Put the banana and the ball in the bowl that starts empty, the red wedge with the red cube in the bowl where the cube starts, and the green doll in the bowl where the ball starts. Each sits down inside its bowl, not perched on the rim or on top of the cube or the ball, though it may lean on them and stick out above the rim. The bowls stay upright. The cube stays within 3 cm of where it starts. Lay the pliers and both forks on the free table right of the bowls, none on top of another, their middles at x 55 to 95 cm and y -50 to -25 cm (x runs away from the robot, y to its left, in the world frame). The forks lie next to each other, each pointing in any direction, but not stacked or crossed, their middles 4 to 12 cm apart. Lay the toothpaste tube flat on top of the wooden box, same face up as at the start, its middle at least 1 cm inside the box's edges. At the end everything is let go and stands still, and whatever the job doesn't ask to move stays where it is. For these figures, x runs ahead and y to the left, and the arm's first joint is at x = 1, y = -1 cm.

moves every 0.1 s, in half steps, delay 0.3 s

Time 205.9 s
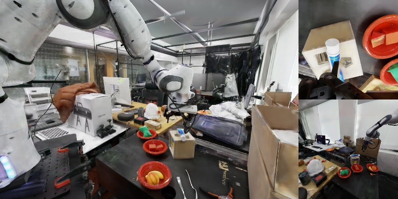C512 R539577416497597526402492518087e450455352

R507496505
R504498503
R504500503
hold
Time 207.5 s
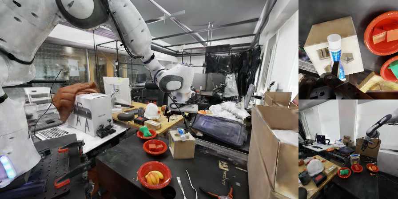C512 R541576417498596528402493517087e450455351

hold
hold
hold
hold
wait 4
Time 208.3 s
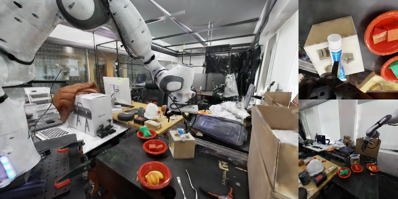C512 R541576417498596529402493517087e450455352

done
